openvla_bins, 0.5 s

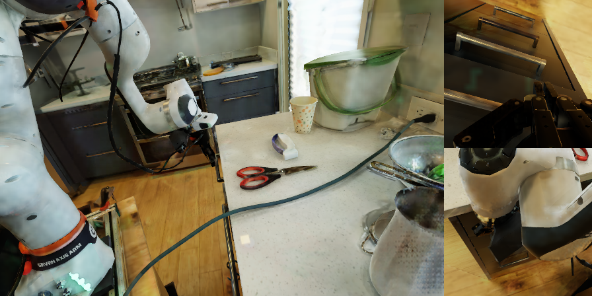R -36 60 868, 35 80 48, -37 -36 86, 4. Camera 373, -16 -86 -49

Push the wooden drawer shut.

83 113 115 129 128 127 145
